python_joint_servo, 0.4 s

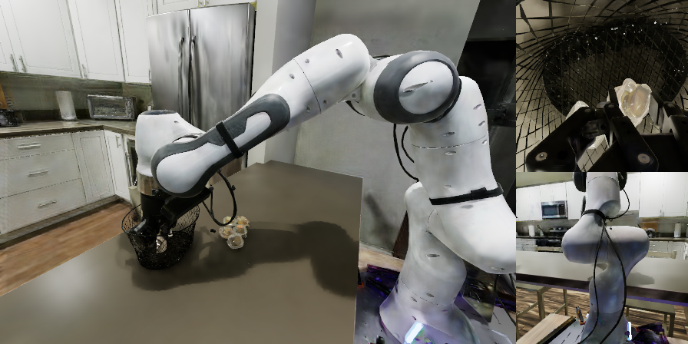R joints 23 25 -1 -100 -2 132 19, 643 252 23, 12 1 -99, -8 100 0, 35. Camera 223 559 408, 40 -85 -34, -89 -44 7
arm.servo_j([0.403, 0.440, -0.023, -1.741, -0.032, 2.300, 0.337])
arm.gripper.move(0.035)

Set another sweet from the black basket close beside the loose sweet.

arm.servo_j([0.402, 0.364, -0.023, -1.739, -0.032, 2.222, 0.333])
